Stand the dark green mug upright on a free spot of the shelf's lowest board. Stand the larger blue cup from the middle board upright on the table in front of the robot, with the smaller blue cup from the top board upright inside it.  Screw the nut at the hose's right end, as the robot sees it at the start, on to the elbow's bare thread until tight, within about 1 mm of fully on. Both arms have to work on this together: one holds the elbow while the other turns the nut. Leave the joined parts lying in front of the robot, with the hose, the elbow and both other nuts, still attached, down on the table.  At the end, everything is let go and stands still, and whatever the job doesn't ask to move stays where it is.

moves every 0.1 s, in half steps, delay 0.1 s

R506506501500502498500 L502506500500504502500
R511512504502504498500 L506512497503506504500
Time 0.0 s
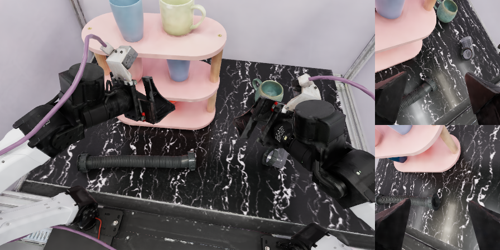C556 R539621335470542586589545510087 L484614346567532567574460446088

R527528508501510494500 L513530494503514508500
R543540514504518489500 L521544493508522511500
R558544524508524487500 L529552492512532514500
R567544530514528484500 L537554490516538514500
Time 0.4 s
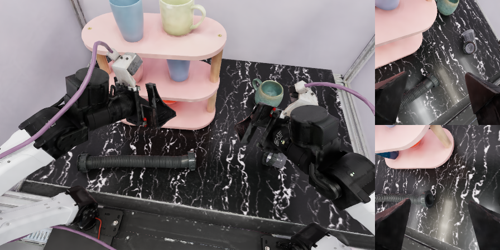C556 R542630335475547585591541504087 L485622345569537562572463442088

R557524532514526488500 L533534493518534509500
R560522534516526487500 L535534493520536509500
R562522535518528485500 L537532492522538509500
R555518532518524487500 L534526495519534507500
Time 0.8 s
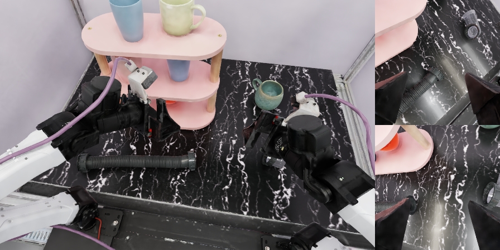C556 R550639337488547587594534495087 L489631343575540552565470430088

R561524531516526485500 L535538493518536509500
R564522533518528485500 L537540492520538509500
R557514532518524487500 L533530493519534507500
R561522531518526485500 L533538491520536509500
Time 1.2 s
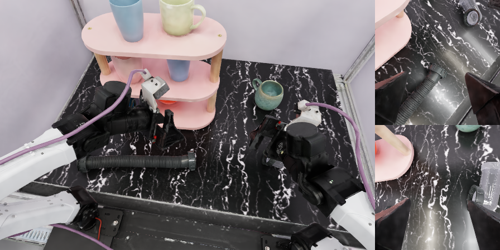C556 R558648340501547588595527485087 L492640342579545542556476421088

R564524533518528483500 L537538488520540509500
R555518532516524485500 L535530489519536505500
R561526531514526484500 L537540488517538508500
R564524535518528483500 L536542486519540507500
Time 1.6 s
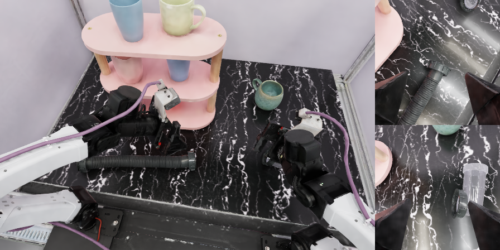C556 R565655342512544589595521477087 L495648340581549532545483413088

R557518532518526485500 L535532489517536506500
R553516528516524485500 L535538489517536508500
R547502527519520489500 L533534489517534506500
R545496528519520489500 L533532489517534506500
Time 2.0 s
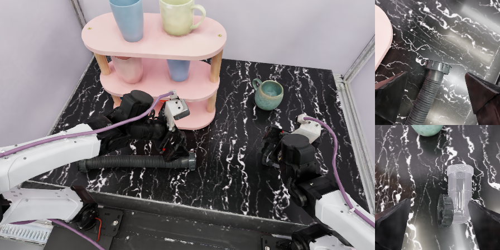C556 R571663344523542588594515469087 L499656339582552522533489406088

R537494521515516492500 L525522490514528502500
R529488518513514494500 L521518493512526502500
R523484517513512494500 L521512493512522500500
R522486513511510494500 L521512493510522500500
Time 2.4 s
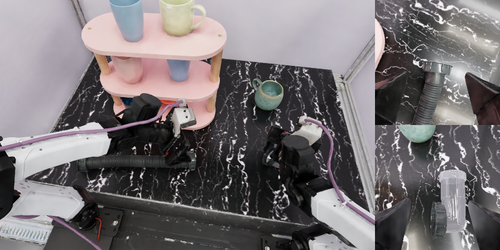C556 R574664346528538588593514465087 L501661338582555516524493403088

R522494509507510495500 L521510493508520499500
R521494507507510495500 L519506495508518499500
R519492507507510495500 L518500497508516497500
R517492508505508495500 L519500495508516497500
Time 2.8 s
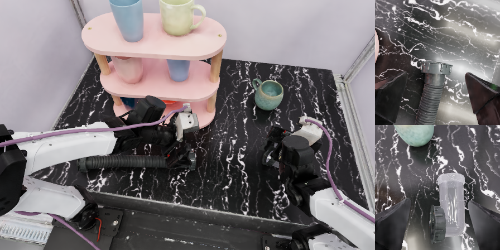C556 R575665347529537588592513464087 L502664337581558512519495402088

R517490506506508497500 L521498495508516497500
R515488506506506497500 L522496497508516497500
R515488506506506497500 L518492497507512495500
R513488504506506497500 L516486500507510493500
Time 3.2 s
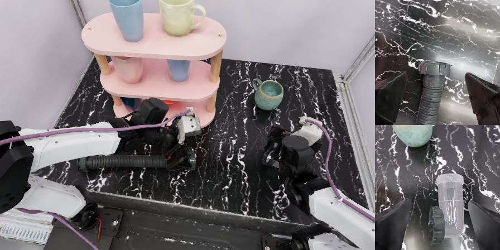C556 R576665347530536588592513463087 L502667337580559510515496401088

R511490504506506497500 L516480502507508493500
R509494503 L516482500505508493500
R506498501 L516482500505508493500
L514482500505508493500
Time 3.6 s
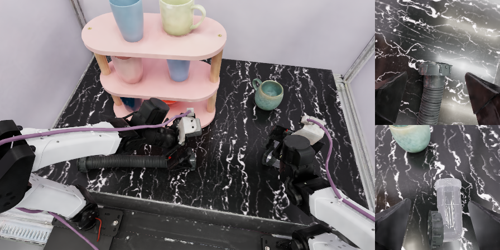C556 R577663348532534588591513461087 L503666336581558509513497401088

L512484502503506493500
L509486505
L507490505
L505494505
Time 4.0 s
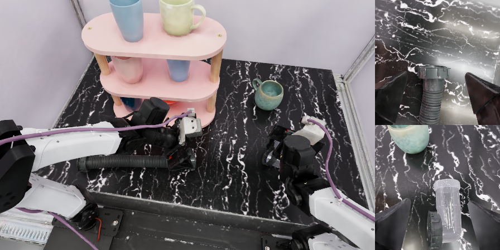C556 R577663348533533588591513461087 L504665336583556507510498401088

hold
hold
hold
hold
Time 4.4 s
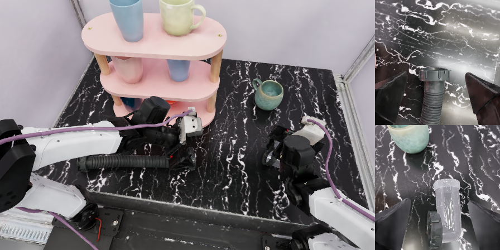C556 R577663348533534588591513461087 L505664336583556507510498401088

hold
R498508500 L498506502
R498514500 L501512504
R498530500500498500500 L503530506500498500500
R496538501504496499500 L503544506
R497548505506496501500 L501562504
R495548509510496500500 L496578501
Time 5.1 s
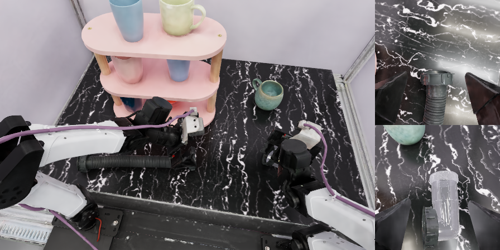C556 R578672345533537587591509461087 L507667338583555508510499401088

R492532515515496504500 L491582495
R489518520517496506500 L491572495
R488496526521496507500 L491552497
R488486526521496507500 L491538497
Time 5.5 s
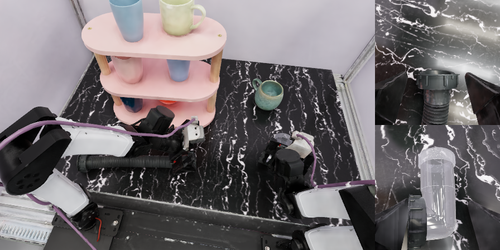C556 R579682345534539586592508460087 L506678338583556507510497401088

R489482522517496506500 L491528495
R489482518515496504500 L489526494
R490482516510496502500 L487524492
R490488512509496503500 L484522490
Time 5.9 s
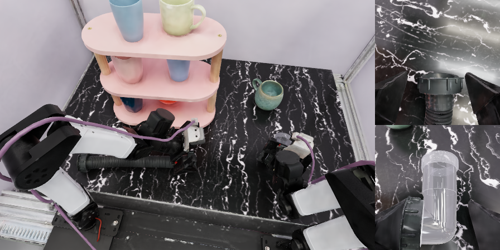C556 R578682346533534588591511461087 L508679339584554508510499400088

R491490507504496501500 L482522489497496505500
R491492507504496501500 L480524487497496505500
R493494505502496502462 L482520489497496505462
R493494505502496502462 L489510496498498502462
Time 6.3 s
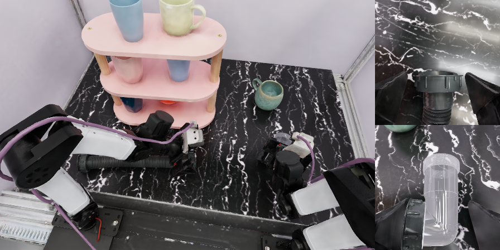C556 R578681347533533588591512461071 L505682337583555507510498401071

R493496505502496502472 L498500502500498500472
R493496505502498502486 L501496504500498500487
R495496505502498502486 L501498504500498500486
R494496503502498502486 L501498504500498500486
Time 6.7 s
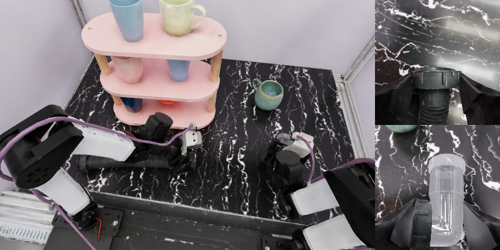C556 R578681347533533589592512462064 L505682337583556507510498401064

R494490503 L501494504
R496484503 L501492504
R495468505504498499490 L501488504
R493452507503496495490 L501482504
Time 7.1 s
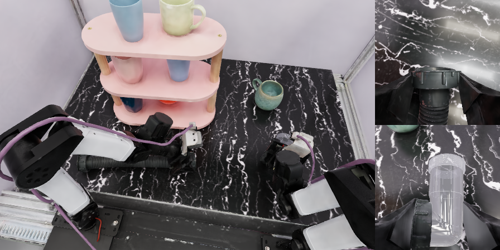C556 R577680347532533589592513463064 L505682337583556507510498401064

R486438512506490489490 L501474504
R480430517508484483490 L501466504
R467426525510476474490 L503458506
R460424528513470468490 L507454507
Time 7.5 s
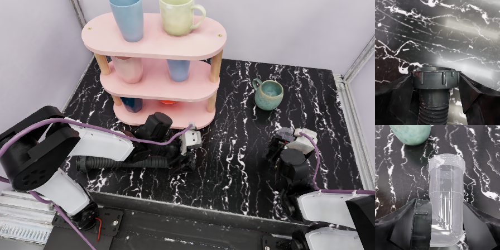C556 R576671348528526592594510468064 L504681336582557507511497401064

R456422531517468463490 L510452511495500497490
R454416533520466461490 L512452510493502497490
R453406535527464462490 L511452508487502496490
R449396538533462465490 L513452504483506494490
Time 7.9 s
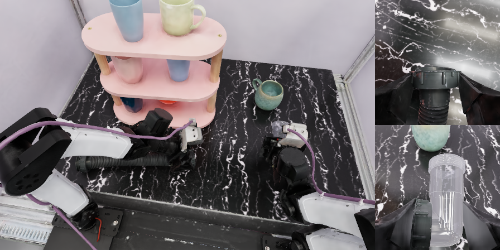C556 R571666350517520596599493484064 L505678338582557507512495401064

R449394536535462464490 L512452500481508493490
R446396532535462466490 L514452498479510493490
R446400528537460466490 L513454494477510493490
R445402526537460466490 L513458492475510496490
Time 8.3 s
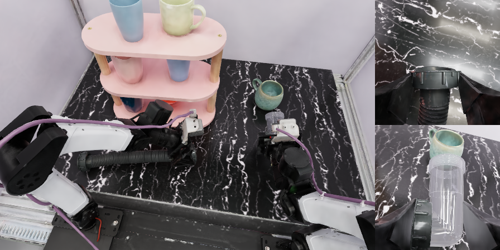C556 R565658352502510599597477500064 L506673339583556503511488401064

R447406522537458466490 L511464490475510496490
R446414518537458464490 L509468491473510496490
R450420516535460464490 L509472491473512496490
R453424513537460464490 L509470491471512496490
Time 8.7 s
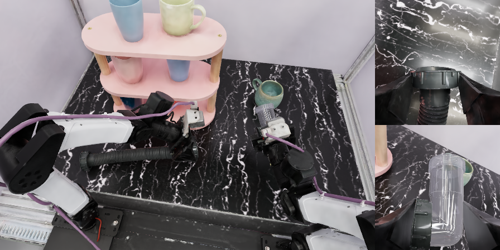C556 R558651354483500598590460516064 L507669340583555497510479403064

R455434511535460464490 L511466490473512496490
R455440509535460464490 L510464488473512496490
R454448503533460465490 L510464488473512496490
R454450501535460464490 L508466489471512496490
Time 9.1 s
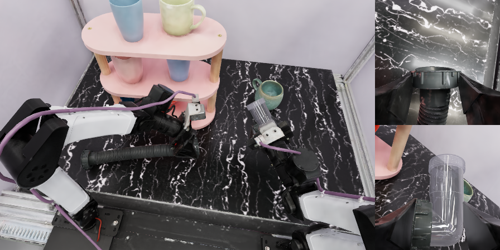C556 R554648354464495593578444527064 L508665340584554490507471405064

R455454497535460464490 L506470489473510496490
R455460495535460464490 L504472487475510496490
R456466490533460465490 L502476486479508497490
R458472488535458464490 L504478485483508496490
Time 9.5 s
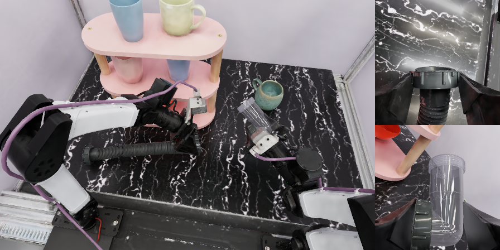C556 R548647353447492584562429533064 L509663341584552484505463407064

R459478484533458465490 L502482488487506496490
R461486484533460465490 L502484490490506498490
R460490478533460465490 L503484491490506498490
R460496478533460465490 L503484491490506498490
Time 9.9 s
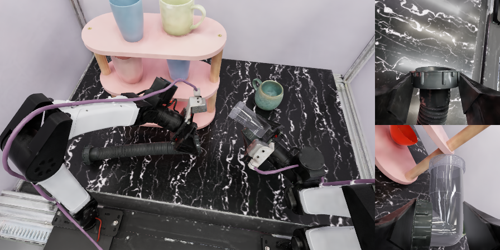C556 R544648350431494572543417534064 L508662340584552482505461408064

R464504475533460463490 L503486493493504497490
R466512473531460463490 L501492496495504497490
R467518471531460463490 L501496496
R467528469529460463490
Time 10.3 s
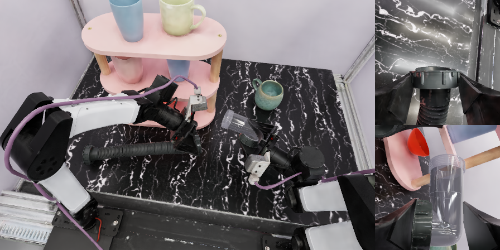C556 R539650345418498557522407528064 L509661339584550479502458410064

R469542466525460462490
R473548468521462463490
R480540477514472472490
R481534481511476476490
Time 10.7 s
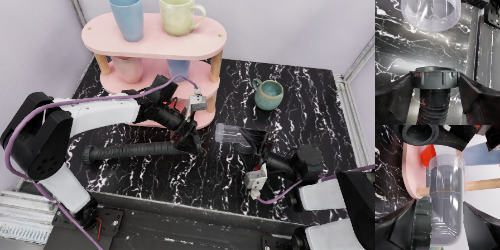C556 R536656340410507543501402519064 L509660339584550478502457410064

R482526485511480482490
R482522489510482484490
R482514491508484489490
R481512493505486491490
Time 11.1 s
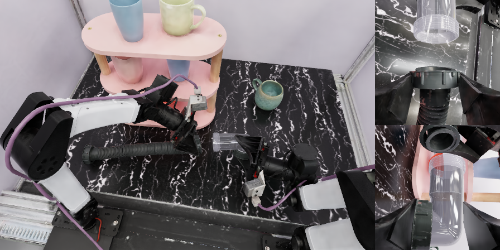C556 R535660338408513538492401514064 L509660339584550478502457410064

R479510495503488491490
R475510494501488494490
R479508497499490494490
R482506501497494496490
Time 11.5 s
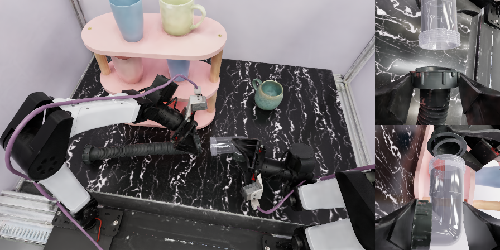C556 R532662336407515533488401510064 L509660339584550478502457410064

R482506505
R487502506
R491502509
R496500513
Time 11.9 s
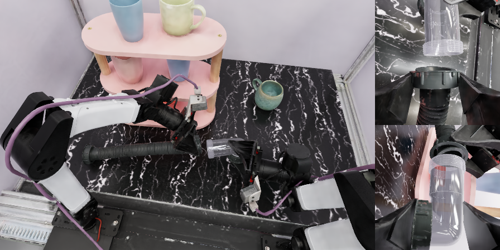C556 R530662335406516532487401510064 L509660339584550478502457410064

R496500513
R496500511
R496500511
R497500509
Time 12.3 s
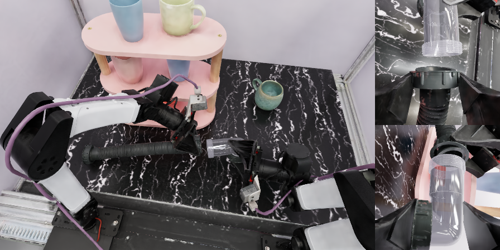C556 R530662336407516532487401510064 L509660339584549478502457410064

R499504506
R500506502
R500506500
hold
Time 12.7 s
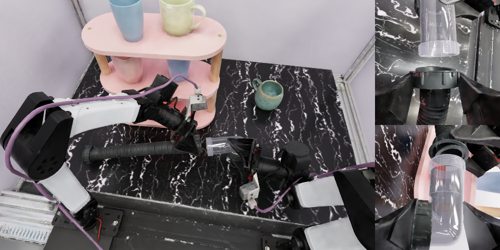C556 R530662337407516532486402511064 L509660339584549478502457410064

hold
hold
hold
L500500500501498504490
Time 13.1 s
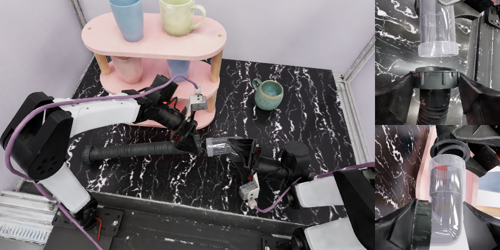C556 R530662337407517532487402512064 L509660339584550478502458409064

L502500502
L508498501499498508490
L512498500498500510490
L518500497496500511490
L519504491496500511490
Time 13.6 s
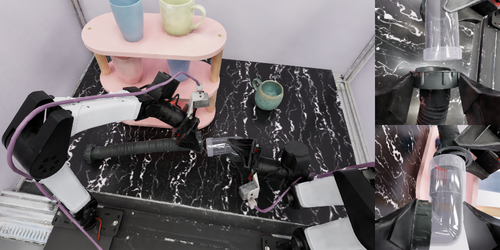C556 R530662337407517532487402512064 L511659342584551480503460409064

L519508489493500509490
L519508489495498507490
L519508491494498503490
L521506491
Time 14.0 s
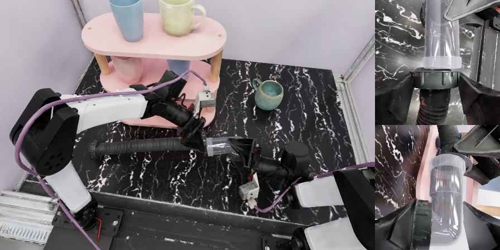C556 R530662337407517533486402512064 L514660341582554480505458409064

R497496496 L523504491499498494490
R497496496 L525502492500496490490
R497496496 L527498494502496486490
R495496493502494502490 L528498496503494481490
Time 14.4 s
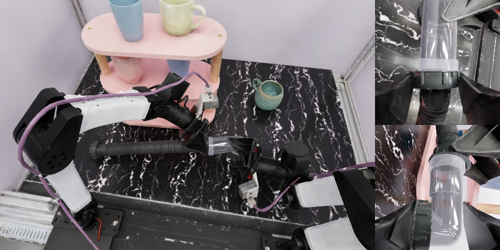C556 R531663338408518535486402513064 L516661340582553480506456411064

R495496491502494502490 L529492502505494481490
R493494491502494502490 L529488504507494479490
R493490491505492503490 L529484506509496480490
R490490489505492503490 L529480506511498480490
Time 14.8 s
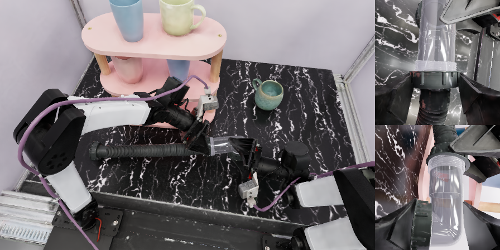C556 R531664338408518536486402514064 L517662340584550481509453412064

R490490489505492503490 L527480506513500482490
R488490488505490503490 L525480506514500484490
R488490488505490503490 L525480506514502484490
R488490488505490503490 L523480507516502483490
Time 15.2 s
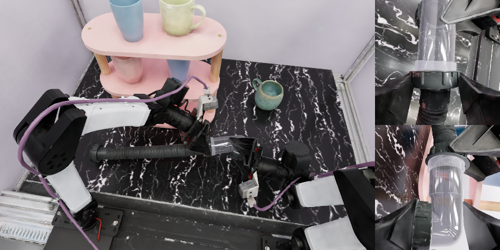C556 R532664339409518536486402514064 L517662340585549482509452413064

R488490488505490503490 L523480505516502483490
R488490488505490503490 L523480505516502483490
R488490486505490503490 L523480505516502483490
R486490486505490503490 L523480505514502486490
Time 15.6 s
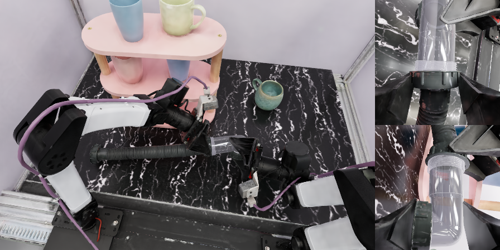C556 R532663339409518536486402514064 L517662340585549482509452413064

R486490486505490503490 L523480505514502486490
R486490486505490503490 L523480505514502486490
R486490486505490503490 L523480505514502486490
R488490486505490503490 L521480505514502486490
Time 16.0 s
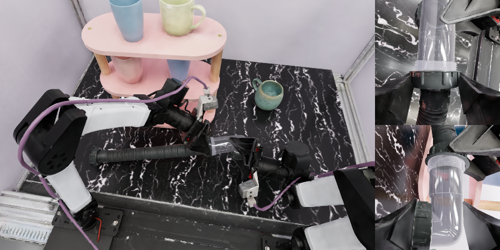C556 R532664339409518536486402514064 L517662340585549482509452413064

R488490486505490503490 L521480507516502485490
R488490486505490503490 L521480507516502485490
R486490486505490503490 L525480504515504490490
R486490486505490503490 L527482504515506492490
R488490486505490503490 L529484504514504496490
R488490486505490503490 L531484505514502498490
R486490486505490503490 L531484507513498494490
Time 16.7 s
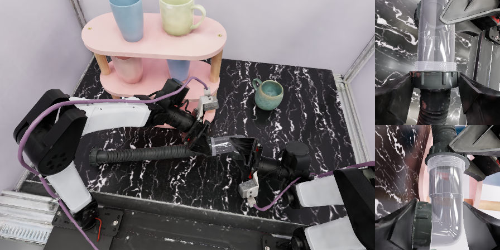C556 R532664339409518536486402514064 L518662339585550482510452413064

R486490486505490503490 L530484510513494490490
R488488486505490503490 L528482512514494484490
R488492488504490501490 L524480513513494480490
R488494486504490501490 L520482509513500478490
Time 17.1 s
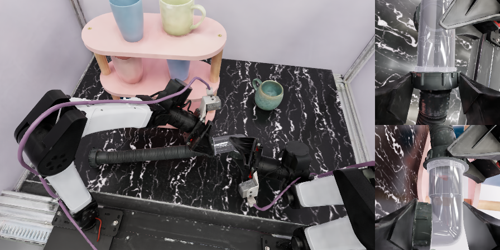C556 R532663339409518536486402515064 L519663339585550484512452413064

R488490486507490503490 L519478507515504476490
R488486488509490503490 L519474507517510477490
R486486488509490503490 L519472505515516480490
R486484486509490503490 L519474505516518483490
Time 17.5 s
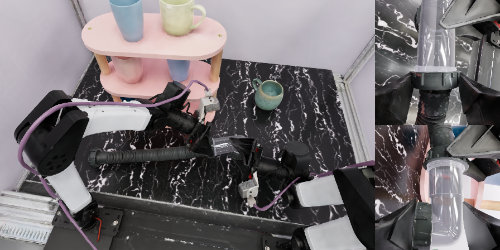C556 R532664339409519536486402516064 L519663339586548485511452413064

R486486486509490503490 L519476503514520488490
R486486486507490503490 L519476503511514492490
R488488486507490503490 L517478506509508495490
R488490486506490501490 L517480506509504493490
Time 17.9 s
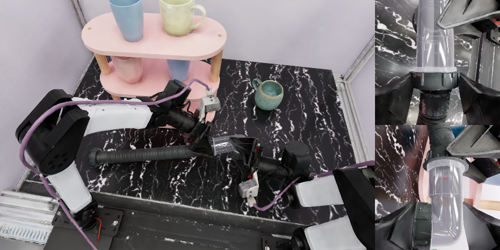C556 R532663339409518536487402514064 L519662339586548482507454411064

R488492486504490501490 L517482506509500491490
R488492486504490501490 L517482506509500491490
R488492486504490501490 L517482506509500491490
R488492486504490501490 L517482506509500491490
R488492486504490501490 L517482506509500491490
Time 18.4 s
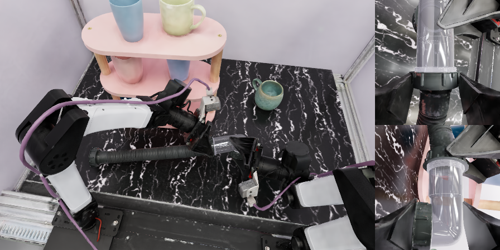C556 R532663339409518536487402514064 L519662339586548482508454412064

R488492486504490501490 L517482506510502488490
R488492486504490501490 L517482506510502488490
R488492486504490501490 L517482506510502488490
R488492486504490501490 L517482506510502488490
R488492486504490501490 L517482506511502490490
R488492486504490501490 L517482506510502488490
R488492486504490501490 L517482506510502488490
R488492486504490501490 L517482506510502488490
R488492486504490501490 L517482506510502488490
R488492486504490501490 L515482506515502490505
R488492486504490501490 L511482504519502491500
R488492486504490501490 L507482505531500491500
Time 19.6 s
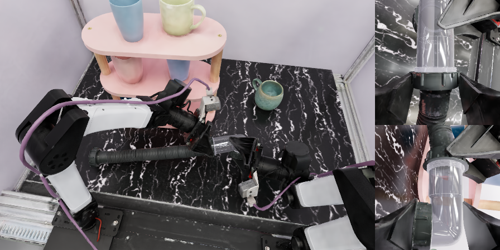C556 R532663339409518536487402514064 L519662339586548482508454412064

R488492486504490501490 L503484506541500492500
R490492487504490501490 L501484506558498493500
R492494489502492502490 L501486510568498496500
R497494492 L504486516574498497500
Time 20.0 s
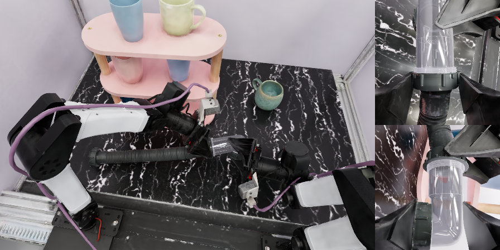C556 R531663338407517533486402512064 L518662338585551490509466406064

R497496496 L507488519576498497500
L509488523576498497500
L509490523577498499500
L509488523577496499500
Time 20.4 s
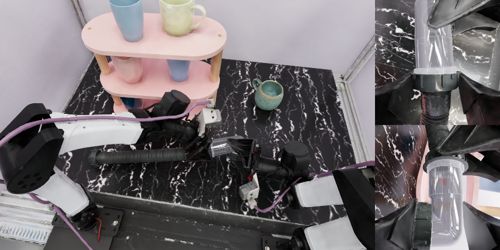C556 R530663337407517532486402512064 L518662337584554505510494401064

R502496502 L509486523577498499500
R502496502 L509486521577498499500
R502494502 L509484521574498497500
R503494504 L509482519574498497500
